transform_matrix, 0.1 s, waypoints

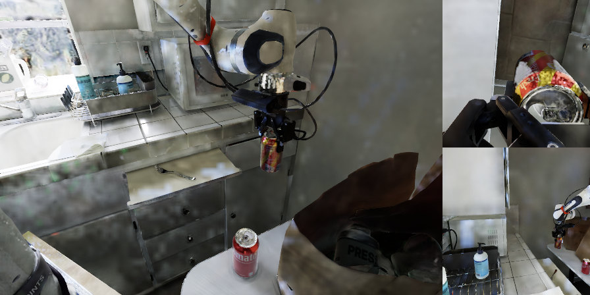R 574 -263 250, -1 -3 -100, 49 87 -3, 66. Camera 1 -410 576, 76 42 -50, 47 -88 -3
matrix: -0.870 0.492 -0.012 0.574 0.492 0.870 -0.027 -0.263 -0.003 -0.030 -1.000 0.250; gripper: 0.066

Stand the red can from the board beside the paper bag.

matrix: -0.877 0.480 -0.007 0.566 0.480 0.877 -0.001 -0.295 0.006 -0.004 -1.000 0.232
